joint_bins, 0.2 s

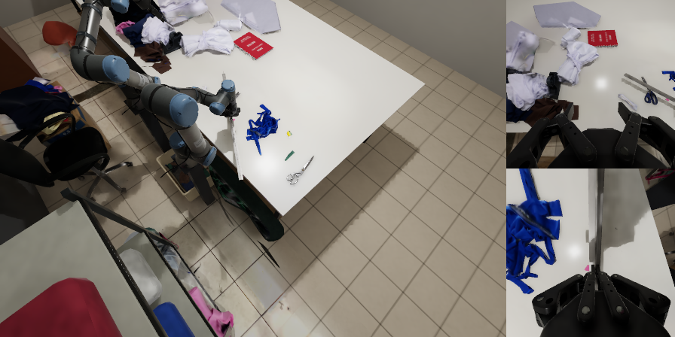R joints -68 -84 -139 -43 94 143, 378 -276 82, 5 9 -100, -85 53 0, 3. L joints -45 -54 -110 -85 70 40, 374 365 436, 48 0 -88, 1 -100 0, 88. Camera -187 -1091 1300, 31 32 -89, 74 -67 2

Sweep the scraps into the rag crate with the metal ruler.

119 157 107 121 127 132 1 128 128 128 128 128 128 255
